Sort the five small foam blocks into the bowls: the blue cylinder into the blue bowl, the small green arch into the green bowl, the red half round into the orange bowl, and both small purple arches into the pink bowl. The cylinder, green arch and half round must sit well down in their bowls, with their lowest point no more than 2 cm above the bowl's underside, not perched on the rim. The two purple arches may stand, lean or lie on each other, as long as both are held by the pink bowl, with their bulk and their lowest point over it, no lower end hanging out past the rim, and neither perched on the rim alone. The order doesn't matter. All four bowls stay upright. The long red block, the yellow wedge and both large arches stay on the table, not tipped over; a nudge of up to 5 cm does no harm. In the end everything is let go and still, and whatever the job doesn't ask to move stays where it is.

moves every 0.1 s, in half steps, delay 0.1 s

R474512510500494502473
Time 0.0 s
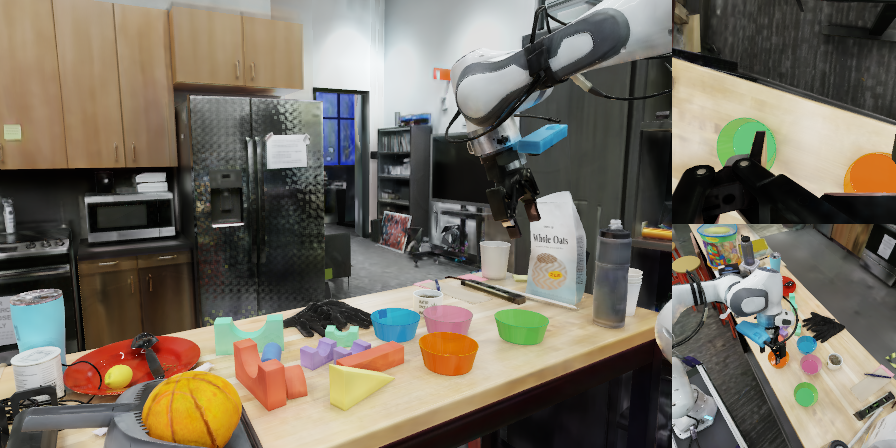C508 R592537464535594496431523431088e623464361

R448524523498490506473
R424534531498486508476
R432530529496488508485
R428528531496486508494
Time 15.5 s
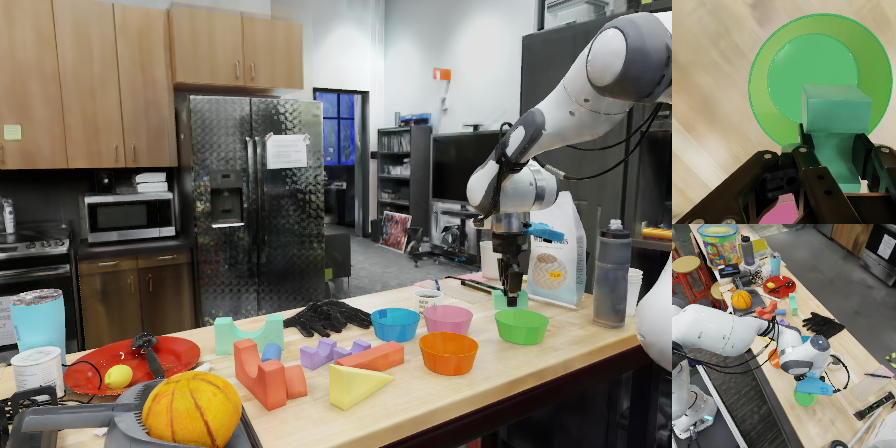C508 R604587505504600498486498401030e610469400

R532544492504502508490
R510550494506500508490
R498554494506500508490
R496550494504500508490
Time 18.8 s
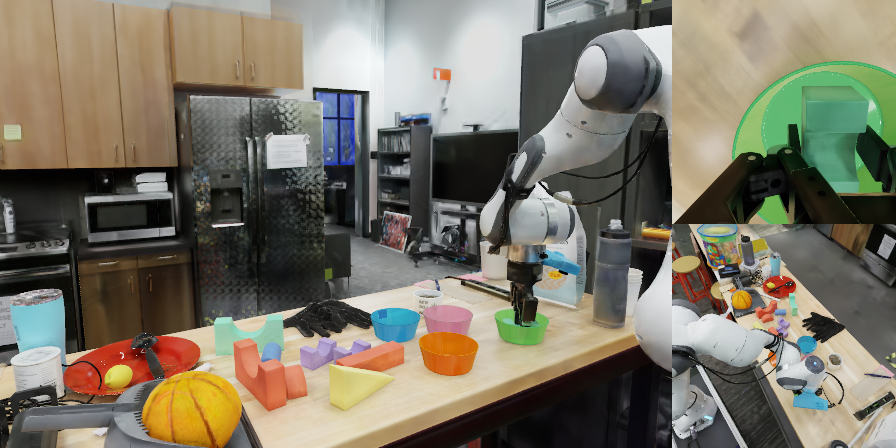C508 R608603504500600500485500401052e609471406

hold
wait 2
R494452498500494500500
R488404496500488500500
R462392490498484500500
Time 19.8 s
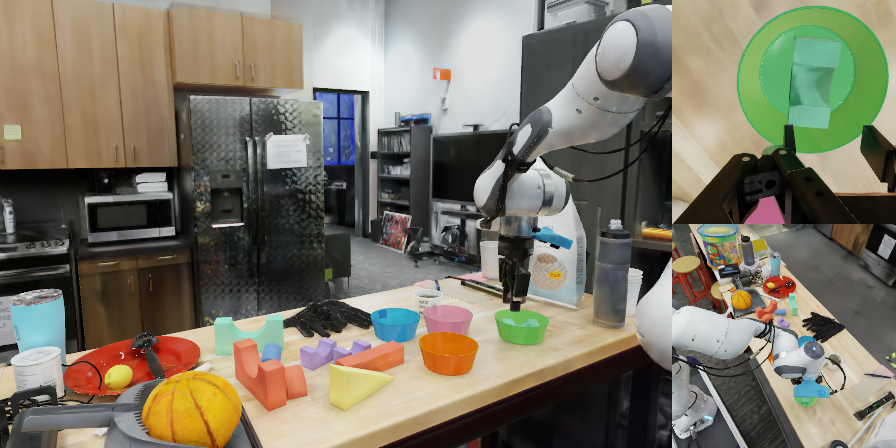C508 R597586502497600501497501400051e610467396

R434488485498480492500
R424492483498478492500
R436494485498482492500
R432494485498482492500
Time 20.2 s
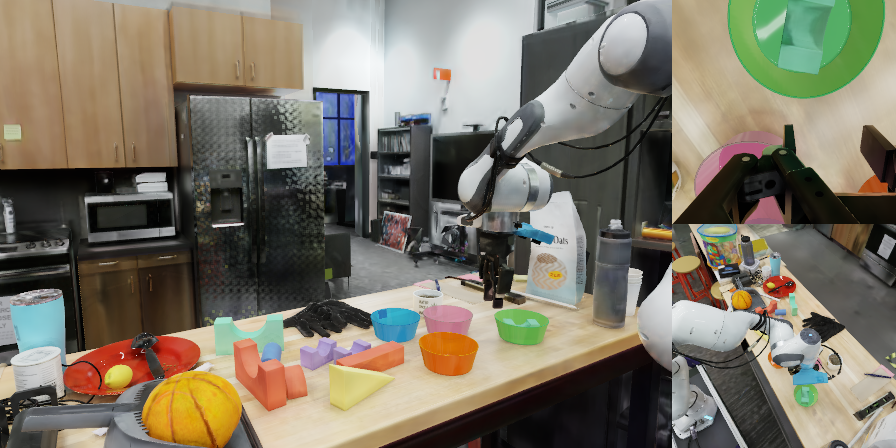C508 R586585499497600501507501400051e609467394

R430494487498482492500
R422494485500480492500
R434494491500484492500
R432494491500484492500
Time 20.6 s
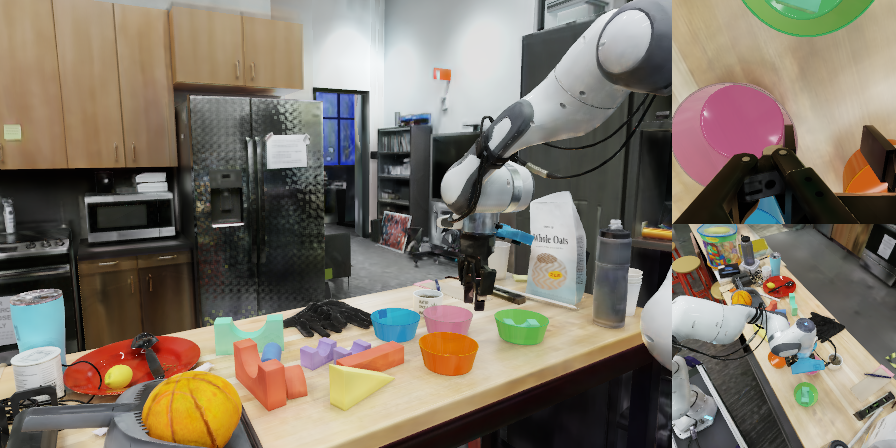C508 R574584496497600500516501401051e607467394

R428494493500482494500
R420496493500482492500
R432498495500484492500
R428500497500484492500
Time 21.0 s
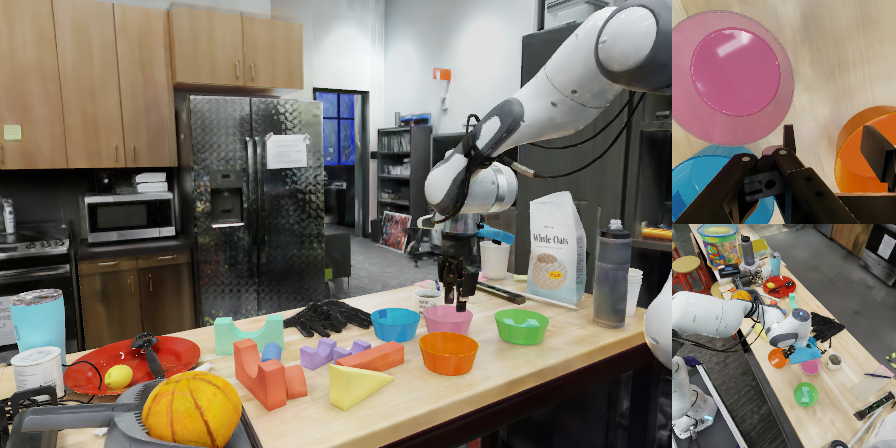C508 R562583492497600500525501403051e605467393

R424504499500482492500
R414504499498480492500
R428506501498484492500
R424506501500484492500
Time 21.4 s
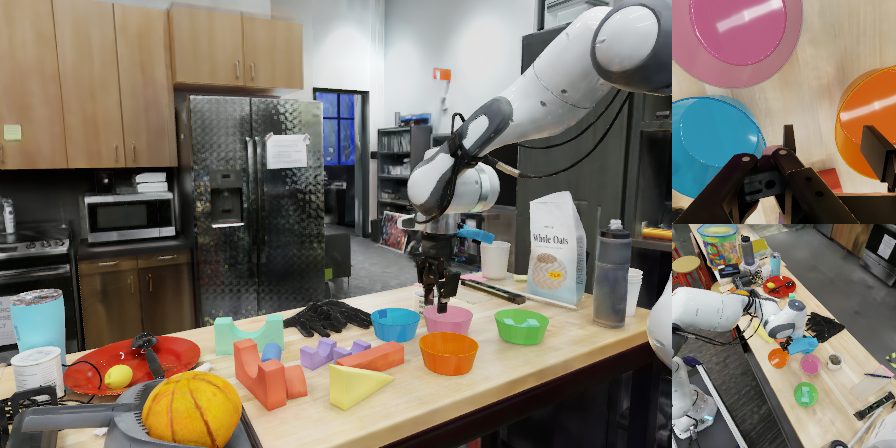C508 R550583490497600500534501406051e603467394

R422506503500482492500
R412506499500480492500
R426506503500484492500
R422508503500482492500
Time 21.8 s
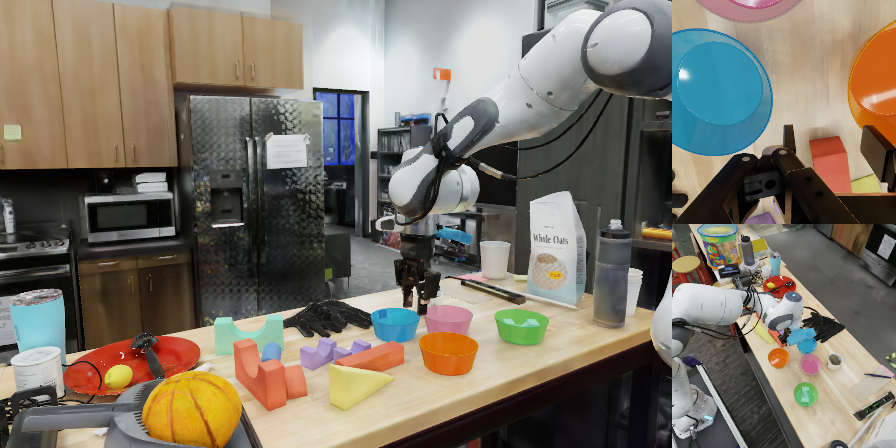C508 R539583487497600500542502409051e599468396

R420508503500482492500
R410508501500480492500
R424508503500482492500
R420508501500482492500
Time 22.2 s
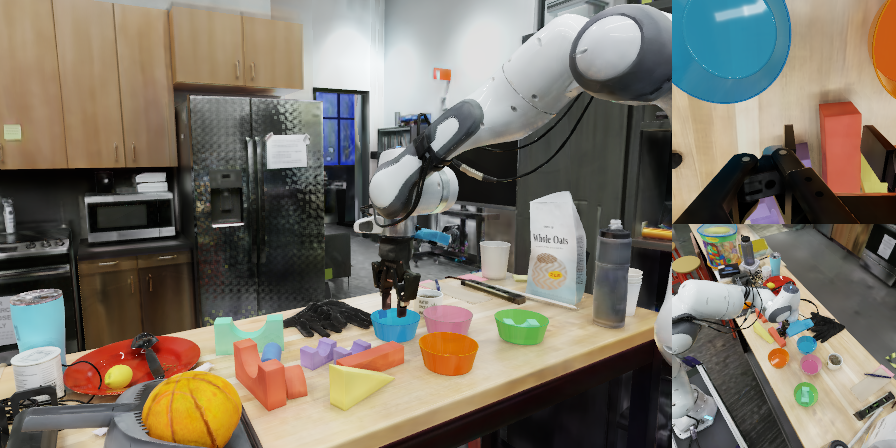C508 R527583485497600500550501414051e596470398

R418508503500482492500
R408508501500480494500
R422508503500482494500
R418510503500482494500
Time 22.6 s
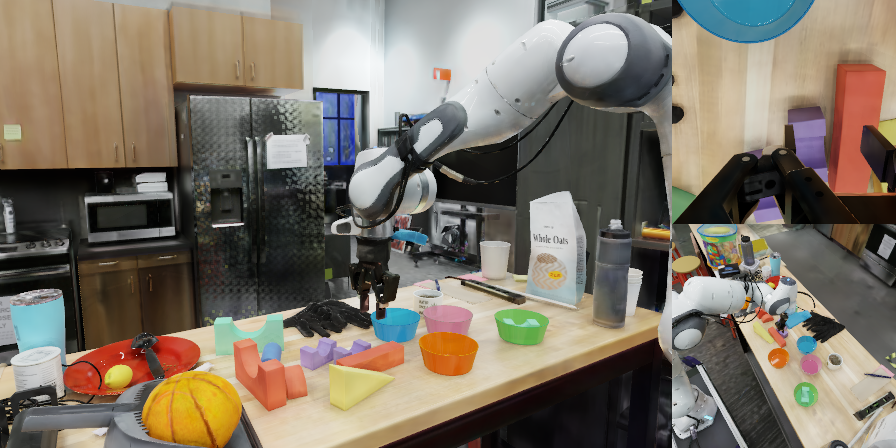C508 R515583482497600499558501418051e591472401

R416512503502480492500
R410514501502480492500
R420514503502482492500
R428520505502484494500
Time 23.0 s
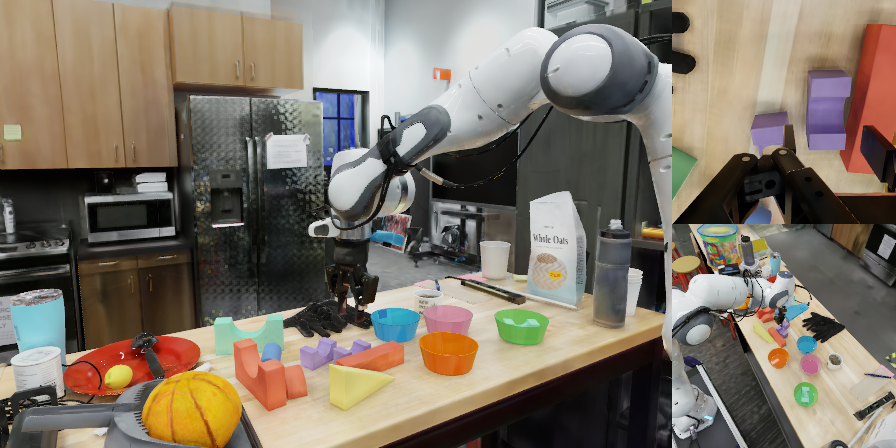C508 R504583479497600500565501424051e587475403

R440526509502486494500
R450528511500488494500
R456526510500490494500
R462524510502490494500
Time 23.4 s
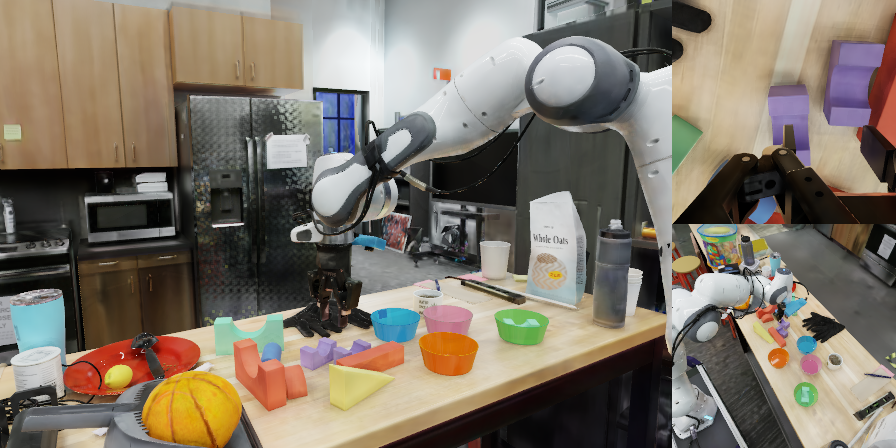C508 R496586478497600499570501428051e583478406

R466520510502492494500
R470518510502492494500
R472516508502494494500
R474516508502494494500
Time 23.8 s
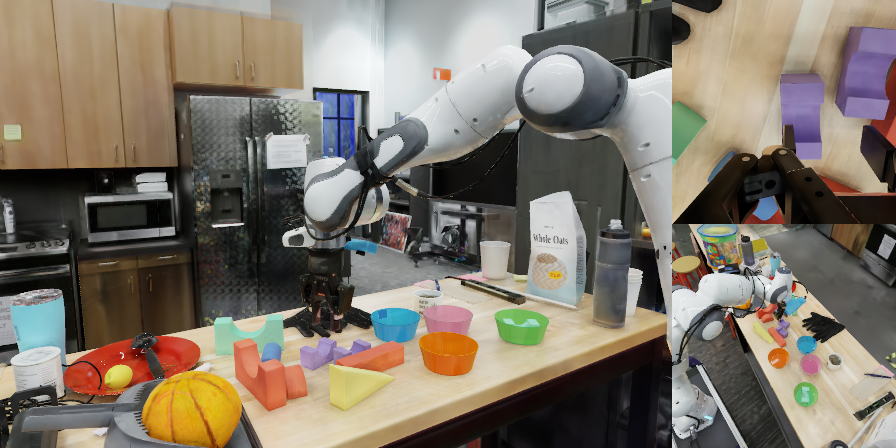C508 R493587478497600499572501431051e581480407

R474516508502494494500
R480514510502494494500
R486512510502496494500
R490512512502498494500
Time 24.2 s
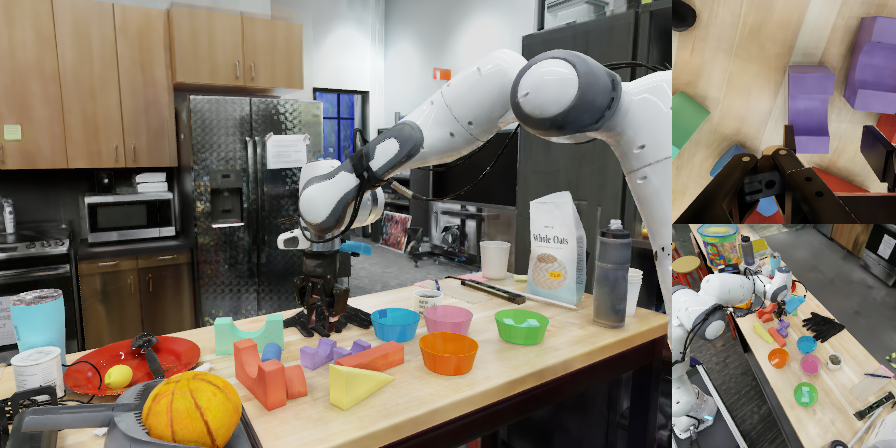C508 R490588478497600499573501432051e579481408

R492510510502498494500
R492510510502498494500
R492510510502498494500
R492508508
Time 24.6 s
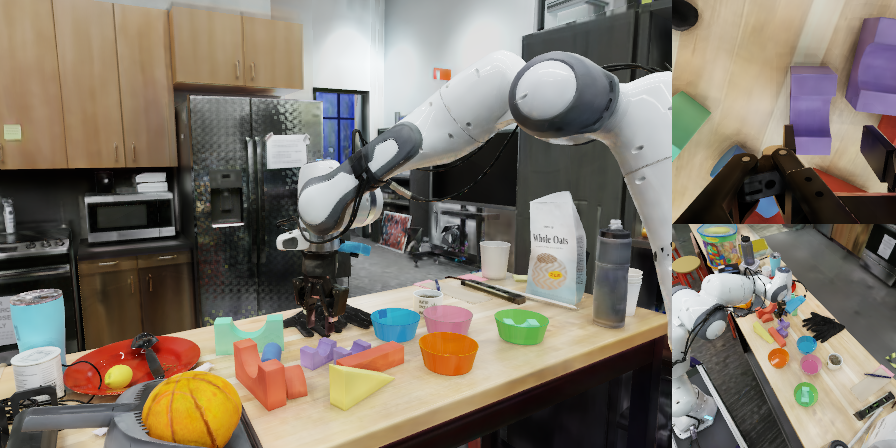C508 R490588478499600499574501433051e579482409

R494506506
R496504504
hold
hold
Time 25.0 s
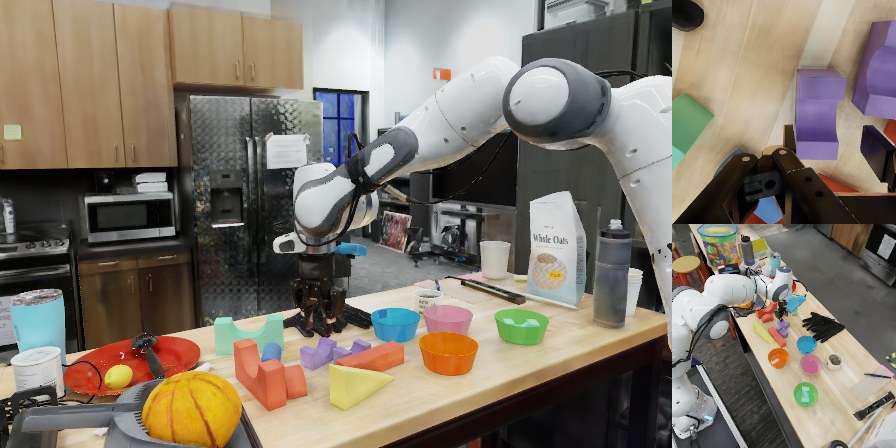C508 R489590480500600500575500433051e578483410

hold
R502498496
R502498498
R502498498
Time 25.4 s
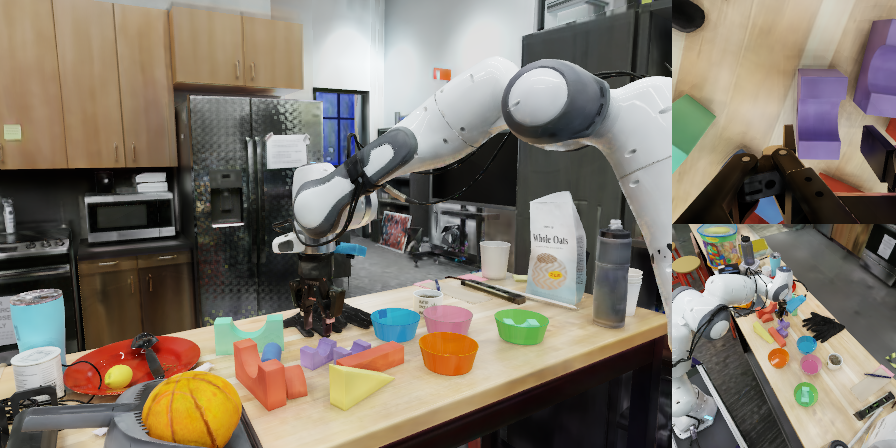C508 R489589479500600500574500433051e577483410

R502498498
R502498498
R502498498
R504498498
R504522498500502500495
R502542498500504500495
R502558498
R500552500
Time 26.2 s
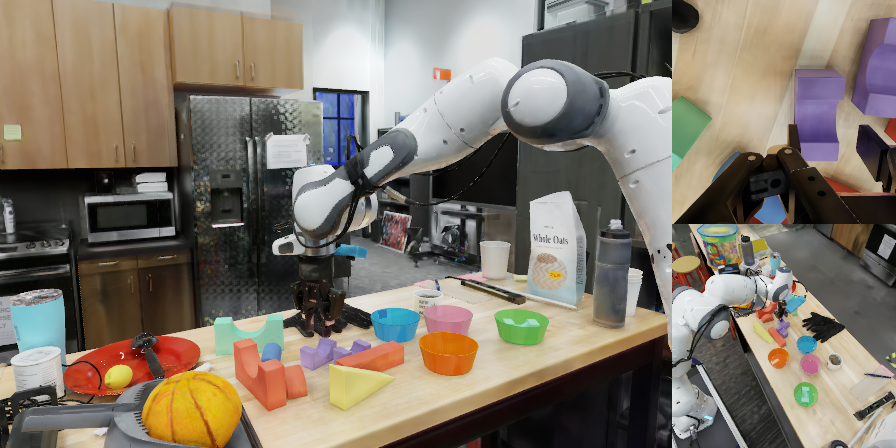C508 R490592479501600499573499432046e577484411

R496550502
R496544504
R496538506
R496536506
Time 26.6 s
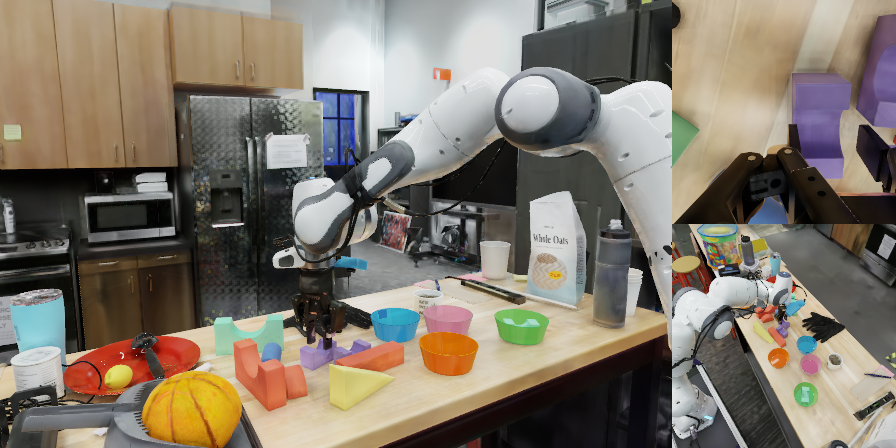C508 R490598478501600498573498432046e576486412

R496532506
R498532506
R498530506
R498530506
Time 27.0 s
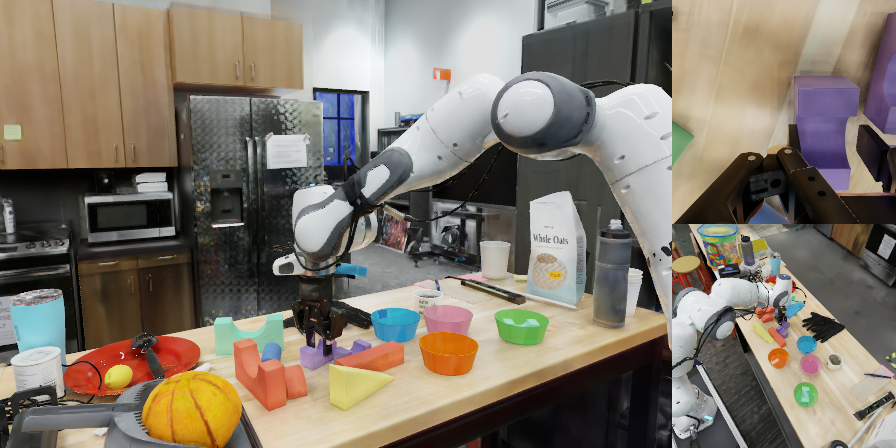C508 R490601478501600498573498432046e575487413

R498526506
R498520506
R498516506
R498512506
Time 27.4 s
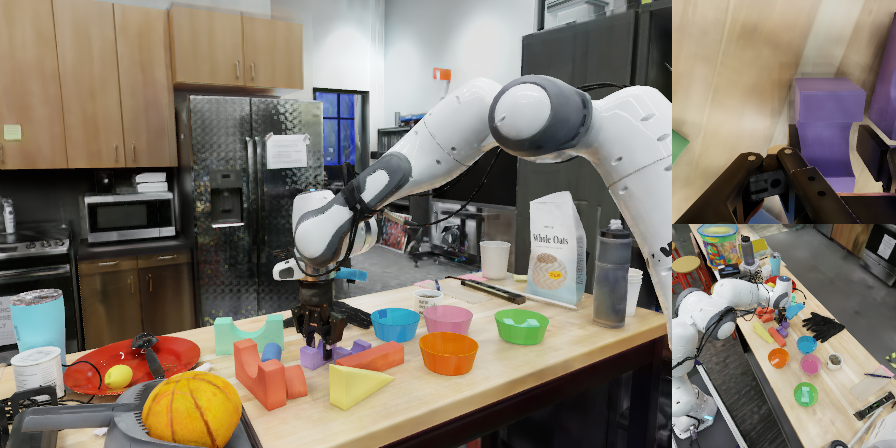C508 R490603478501600498573498432046e574487414

R498510506
R500510506
R502508504
R502504502
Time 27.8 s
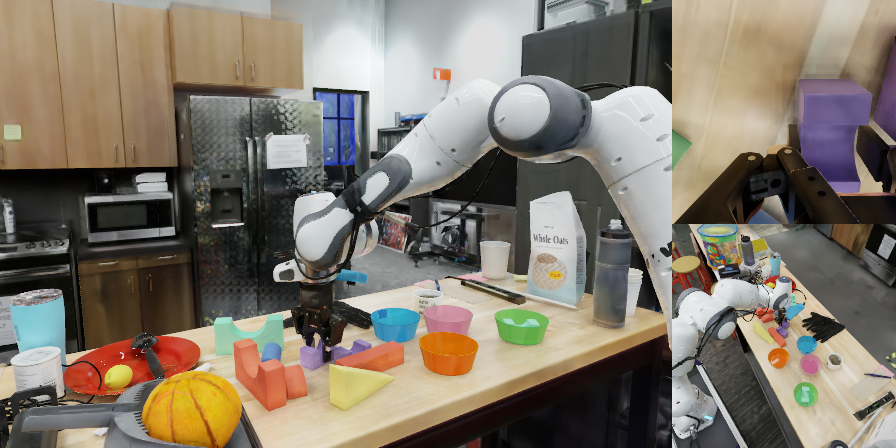C508 R489604479500600499573500431046e574488414

hold
hold
hold
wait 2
R500498500500500500460
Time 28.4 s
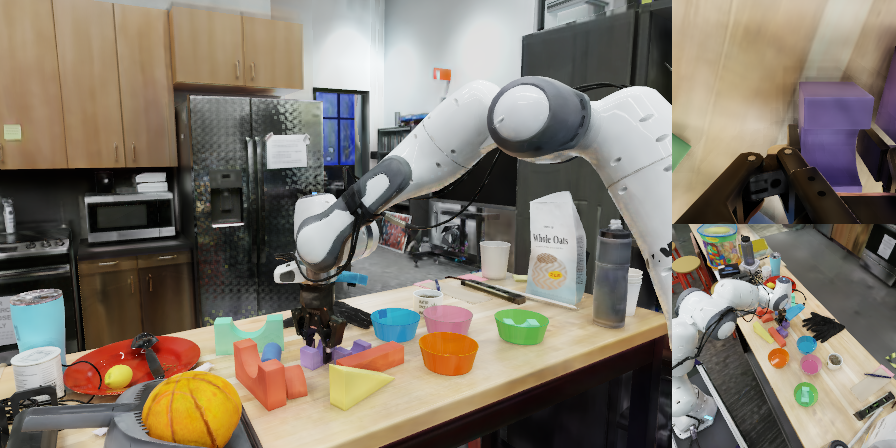C508 R489605479500600500573500432046e574488414

R500498500500500500460
R500496500500500500460
R500496500500500500467
R500496500500500500469
